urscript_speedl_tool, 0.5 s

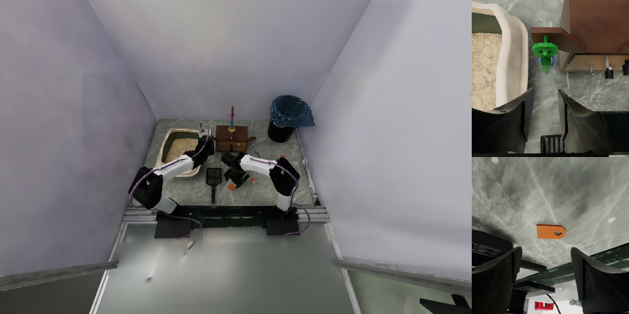R 19 908 342, -1 100 0, 76 1 -65, 72. L -137 810 538, 2 53 85, 100 -1 -2, 33. Camera 957, 4 86 50, 100 -4 0

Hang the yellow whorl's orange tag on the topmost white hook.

speedl(in_tool([-0.007, 0.004, 0.030, -0.01, 0.00, 0.07]), a=5) # right
rq_move(41) # right
speedl(in_tool([0.000, 0.000, 0.000, 0.00, 0.00, 0.00]), a=5) # left
rq_move(159) # left
